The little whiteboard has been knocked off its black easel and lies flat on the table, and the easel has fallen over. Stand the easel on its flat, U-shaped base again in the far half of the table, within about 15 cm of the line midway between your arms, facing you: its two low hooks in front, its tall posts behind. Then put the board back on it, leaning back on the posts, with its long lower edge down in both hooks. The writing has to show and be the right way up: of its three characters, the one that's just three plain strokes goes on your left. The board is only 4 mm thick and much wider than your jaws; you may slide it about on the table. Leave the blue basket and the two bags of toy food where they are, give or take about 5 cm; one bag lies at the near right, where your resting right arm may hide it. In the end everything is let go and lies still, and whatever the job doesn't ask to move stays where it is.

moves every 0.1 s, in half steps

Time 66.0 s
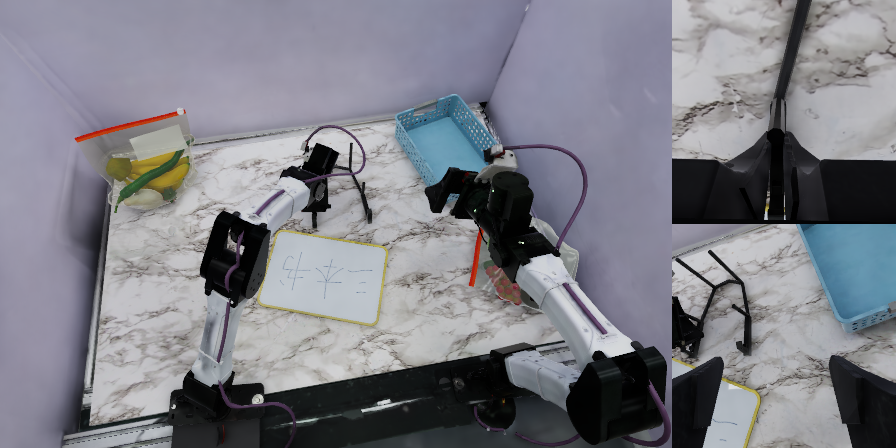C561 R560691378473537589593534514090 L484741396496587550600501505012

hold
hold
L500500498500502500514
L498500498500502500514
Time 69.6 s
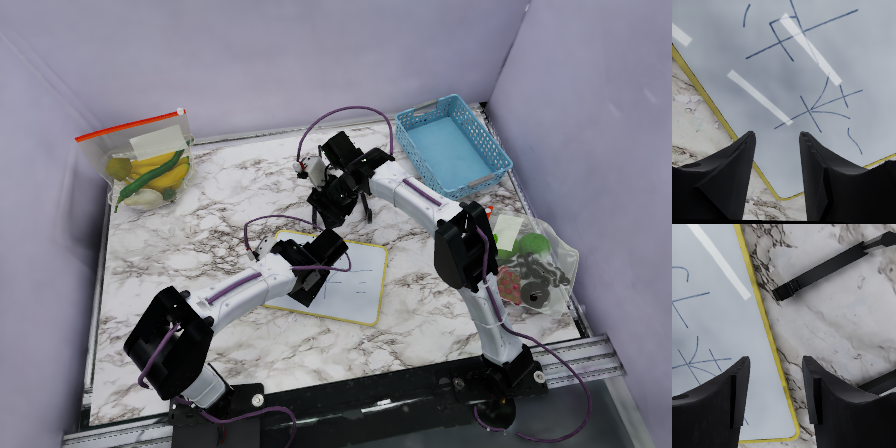C561 R494727378450586506540517590045 L484730334484593532551480584040

R482510471488480496500 L476496456496484501500
R484506473490482497500 L473496462496486501500
R487504476490484497500 L473496462496486501500
R485502478492484497500 L475498460494488501500
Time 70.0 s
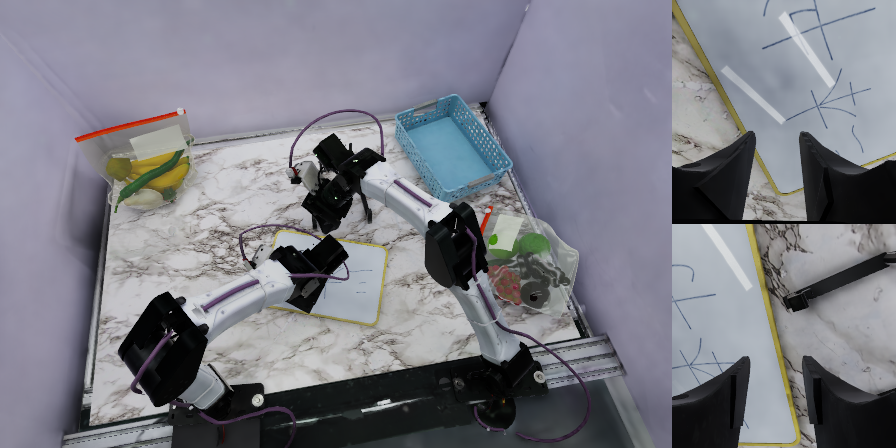C561 R491729377452588501536518592045 L484730331484593532545478587040

R485502478492484499500 L477498462493490503500
R491500477492486499500 L476498468493492503500
R495498477492490499500 L478500473493496505500
R497494481494492499500 L477500474493498505500
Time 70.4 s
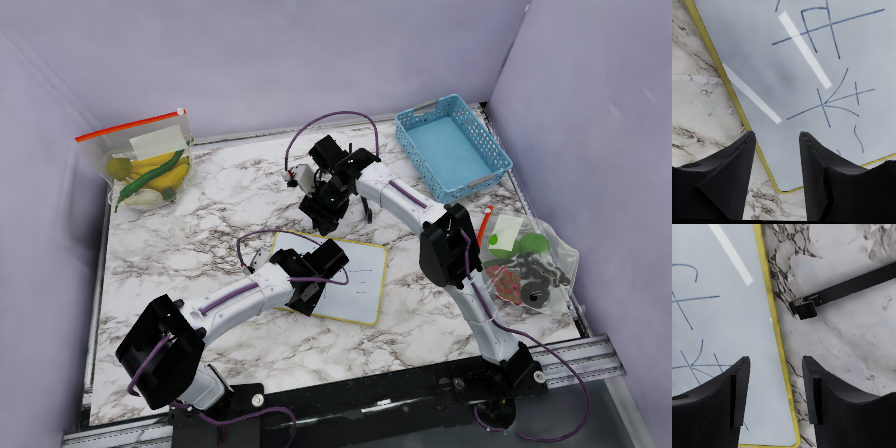C561 R490731376453588499533519593045 L484730330483594531542478588040

R496492483494492501500 L477500476493498505500
R496492485496492501500 L477500476493500505500
R496494485494494501500 L481498479495500503500
R496496485496494501500 L488498486
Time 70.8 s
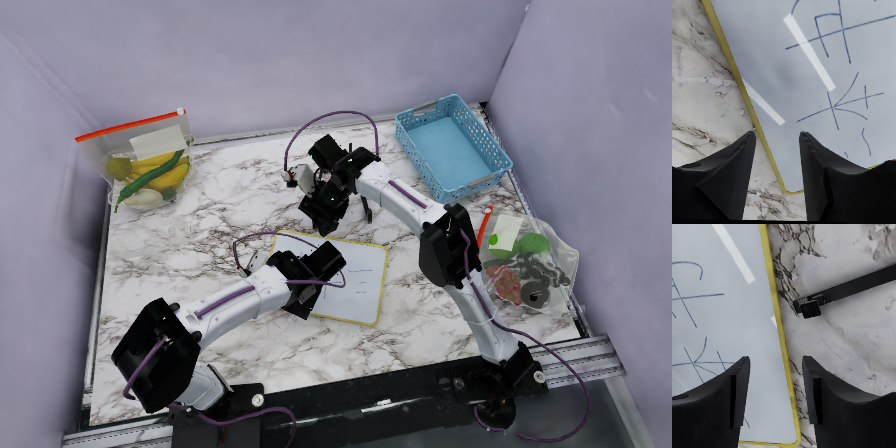C561 R490730375453588497531520593045 L481730327482594530542480589040

R497496490 L495500493
R499500492
hold
hold
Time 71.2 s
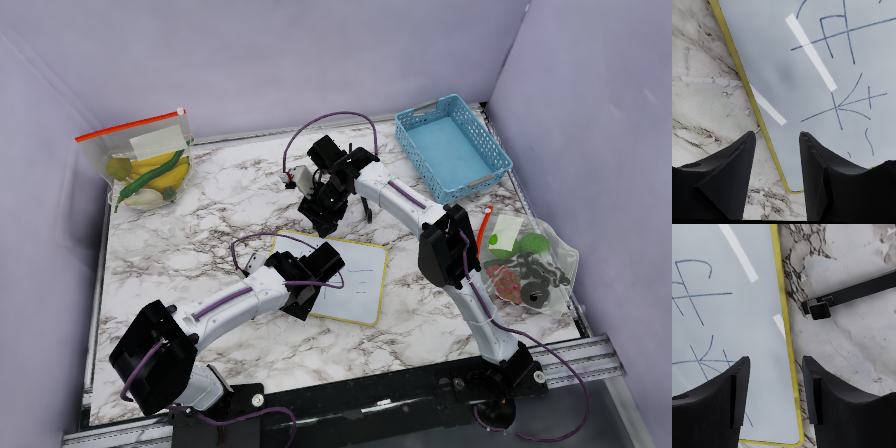C561 R490730374452588495529521593045 L481730327482594529542481589040

hold
R513524492496496487500 L511514494497502495500
R522544485493492477500 L522524489494502489500
R525550483492490475500 L524524489494502489500
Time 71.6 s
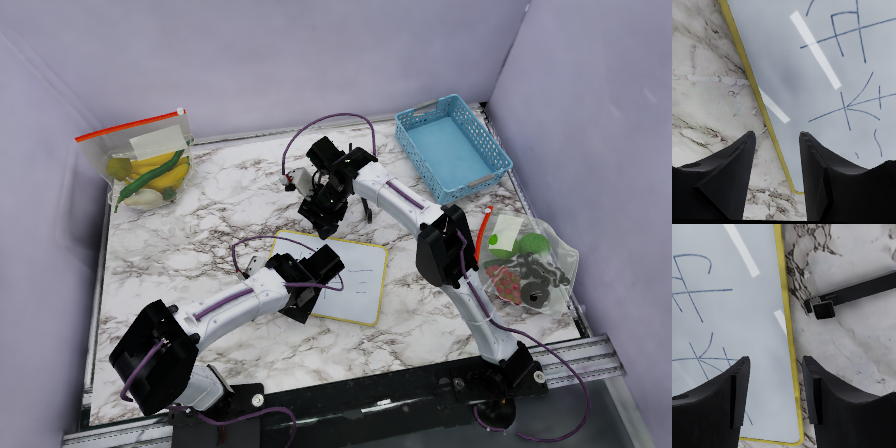C561 R490732373455589492528523593045 L481731325483595526542483589040

R522548487495494477500 L533528493494502483500
R520534491498498484500 L539528496497504481500
R514516502503500490500 L539528496497504481500
R511516506505500495500 L532526503500502486500
